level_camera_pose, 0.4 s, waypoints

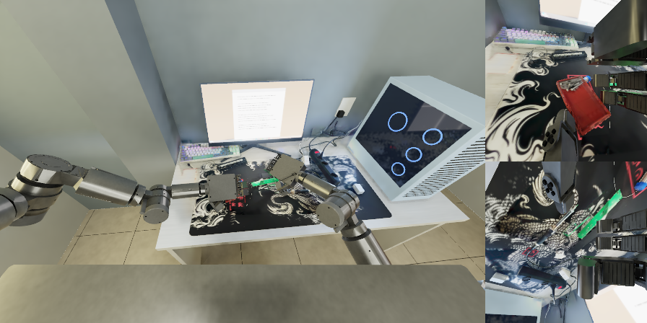R 181 582 443, 30 94 18, 25 10 -96, 55, tips -60 -60 141, -74 -124 140, -49 -142 138, -5 -90 65. L -55 625 404, -20 90 38, 81 -6 59, 54, tips -57 78 132, -71 150 129, -38 152 127, -11 105 33. Base. Camera 696, 1 72 69, 100 -1 0
R545646361530594518525510404055t500500500i500500500m500500500r500500500 L486656351480590538581494559054t500500500i500500500m500500500r500500500 B500500500

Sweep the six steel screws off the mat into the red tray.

R545646360530594518525510404056r500500499 L486656351480590538581494558052t500498501i500499500 B517489502
